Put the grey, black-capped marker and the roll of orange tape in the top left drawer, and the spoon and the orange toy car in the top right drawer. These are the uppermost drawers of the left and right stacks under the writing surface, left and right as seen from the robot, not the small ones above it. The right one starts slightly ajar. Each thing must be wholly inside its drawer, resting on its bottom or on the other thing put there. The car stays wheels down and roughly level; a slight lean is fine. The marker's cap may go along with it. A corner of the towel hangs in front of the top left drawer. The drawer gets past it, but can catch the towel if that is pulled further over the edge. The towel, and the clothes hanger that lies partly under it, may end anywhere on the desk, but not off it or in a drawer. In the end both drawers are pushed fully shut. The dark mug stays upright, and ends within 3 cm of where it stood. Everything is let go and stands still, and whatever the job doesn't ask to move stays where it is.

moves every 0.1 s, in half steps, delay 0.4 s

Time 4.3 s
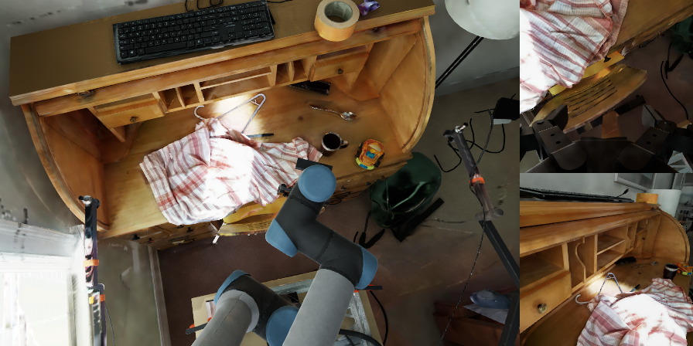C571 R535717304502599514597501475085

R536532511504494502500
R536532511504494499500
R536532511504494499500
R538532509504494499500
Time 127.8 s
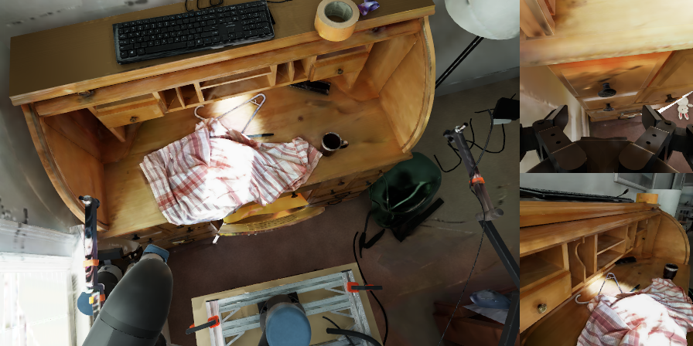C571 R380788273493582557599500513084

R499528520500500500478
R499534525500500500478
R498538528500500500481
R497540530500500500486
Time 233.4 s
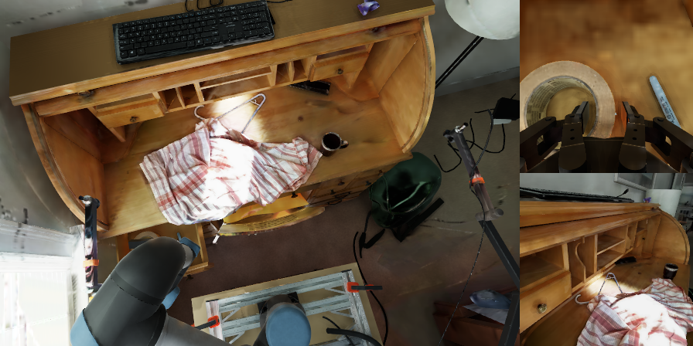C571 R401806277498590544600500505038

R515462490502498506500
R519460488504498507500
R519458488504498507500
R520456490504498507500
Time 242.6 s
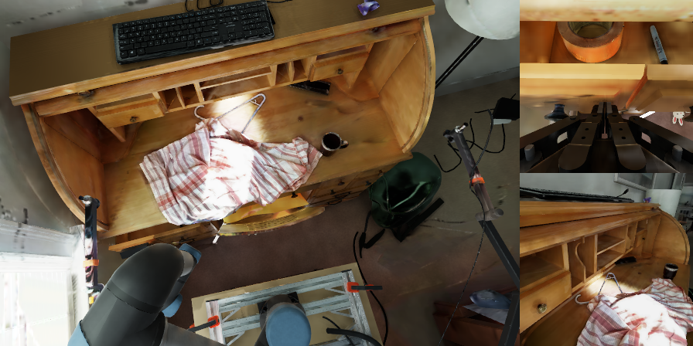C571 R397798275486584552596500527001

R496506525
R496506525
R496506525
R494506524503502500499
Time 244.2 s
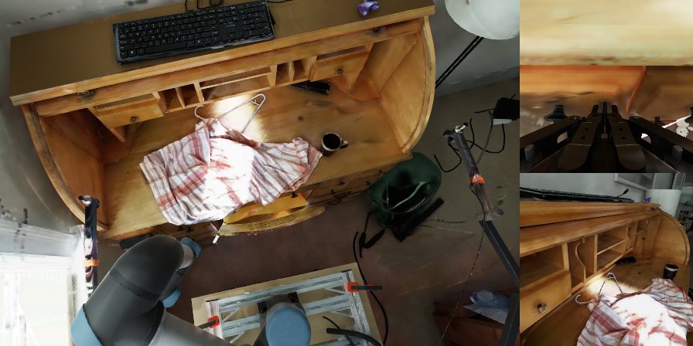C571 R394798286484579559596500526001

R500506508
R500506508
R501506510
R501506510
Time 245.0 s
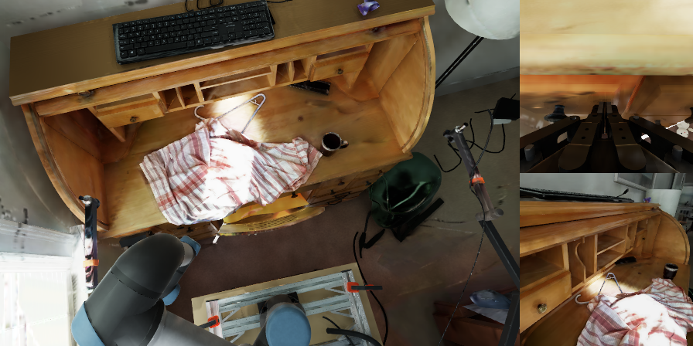C571 R393798288484579559596500526001

R501506504
R501506504
R501506504
R501506504
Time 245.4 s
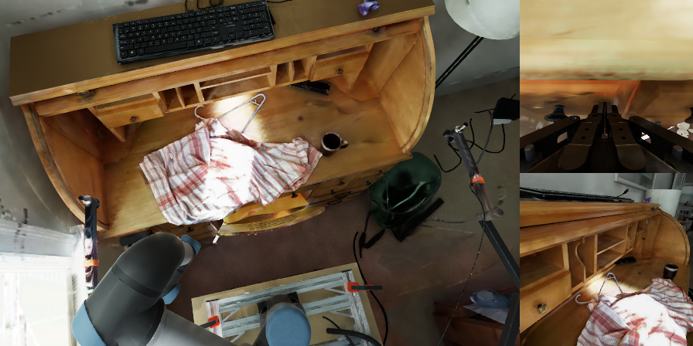C571 R393798289484579559596500527001

R501506504
R501506504
R501506504
R501506504
R501506504
R501506504
R501506504
R505504493501500499535
R509500484501500499535
R514498474501500499535
R516496467500500500535
R516494464500500500528
R515494465500500500514
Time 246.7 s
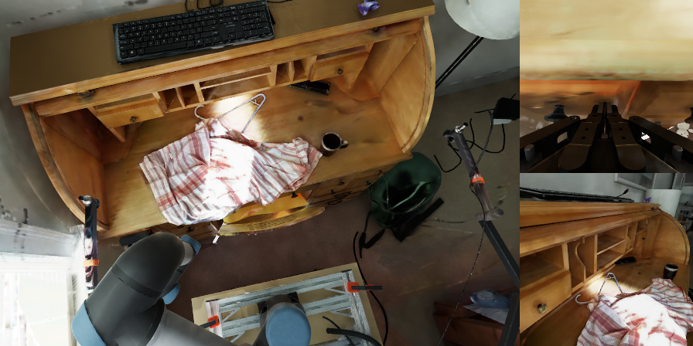C571 R393798289484579559596500527001

R513492470
R512492471
R508494476
R508494479500500500540
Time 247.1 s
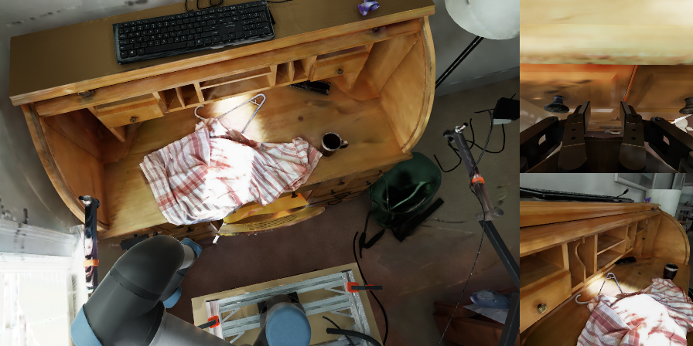C571 R395798286484579559596500527036

R510496481500500500540
R508496482500500500540
R509496484501502501540
R508496485501502501540
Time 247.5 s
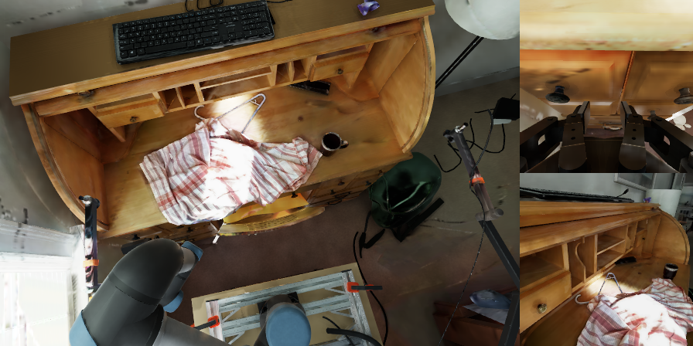C571 R397797282484579559596500527036

R508496485501502501528
R506496486500500500515
R506498489500500500509
R506498489500500500506
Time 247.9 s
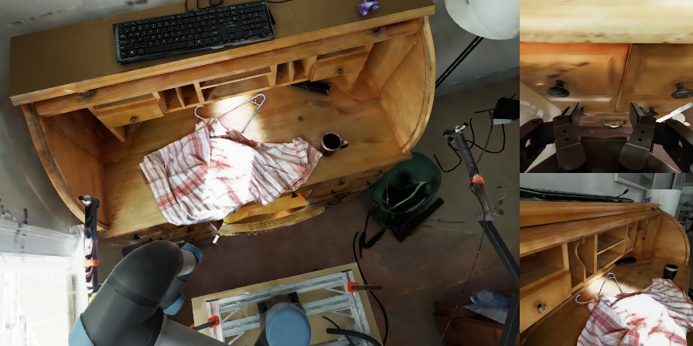C571 R398796280484579559596499527057

R505498490
R505498490
R503498492
R503498492
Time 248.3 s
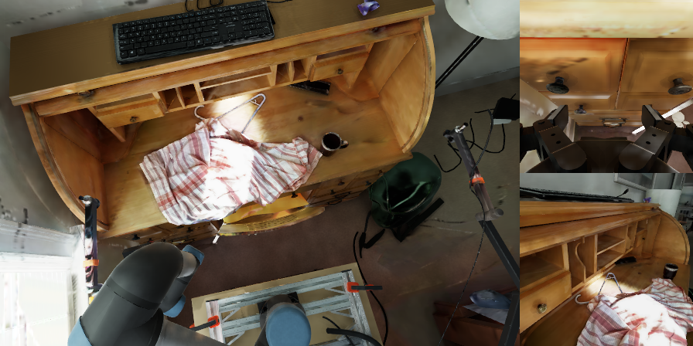C571 R399796279484579559596500526084

R503498492
R503498492
R503498492
R503498492
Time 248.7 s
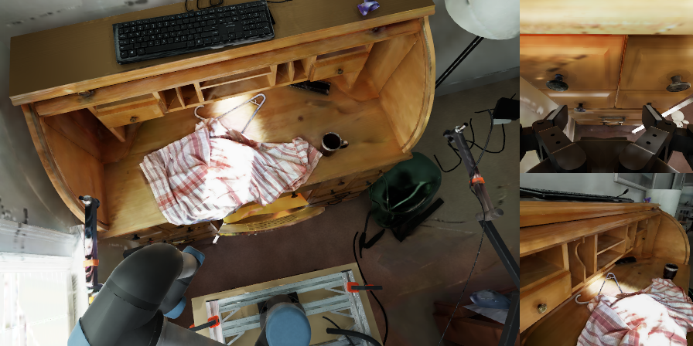C571 R399796278484579559596500526085

R505498493
R505498493
R503498495
R502498496
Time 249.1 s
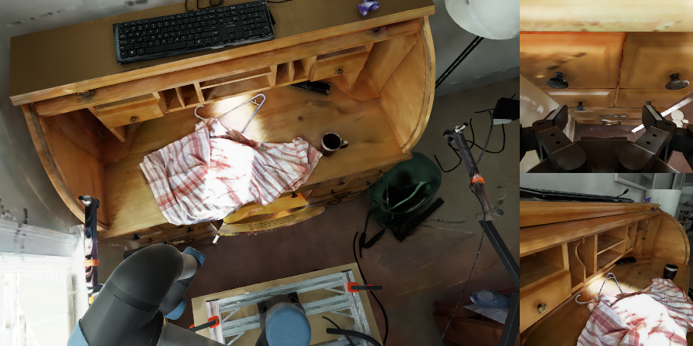C571 R400796277484579559596500526085

R502498496
hold
hold
hold
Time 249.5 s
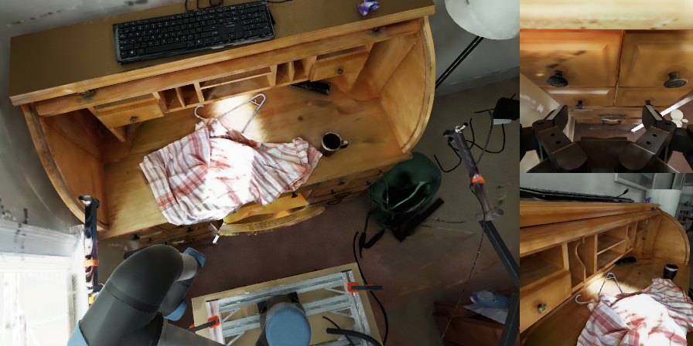C571 R400796276484579559596500526085

hold
hold
hold
hold
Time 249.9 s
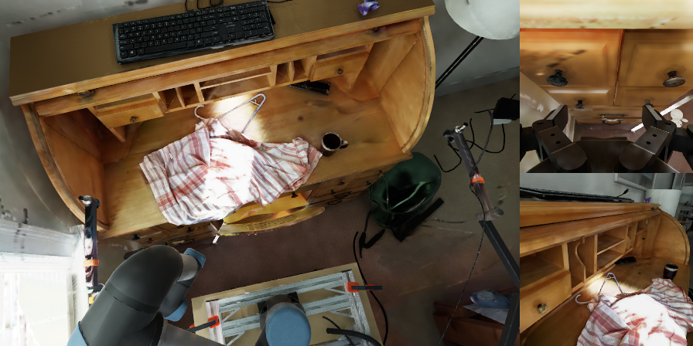C571 R400795276484579559596500526085

hold
hold
hold
hold
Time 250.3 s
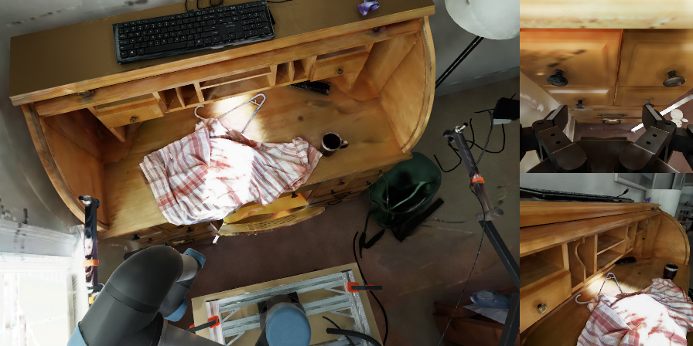C571 R401795275484579560596500526085

hold
hold
hold
hold
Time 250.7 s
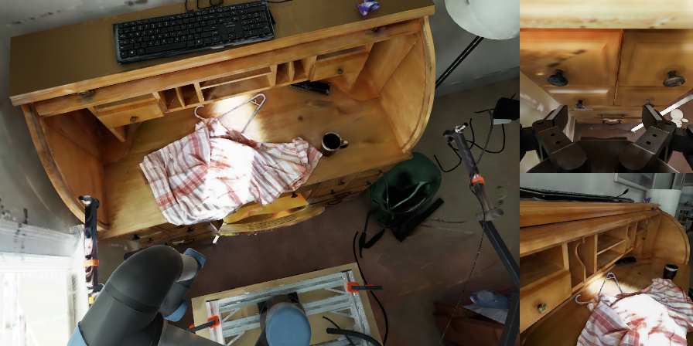C571 R401795275484579560596500526085

done
